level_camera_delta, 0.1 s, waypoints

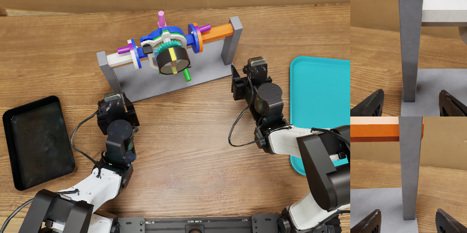R 176 771 421, -22 23 95, 97 -1 23, 51. L -189 763 317, -26 25 93, 96 0 27, 52. Camera 908, -2 94 33, 100 2 0

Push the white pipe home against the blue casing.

R503500498500499500501 L499501499500499500501
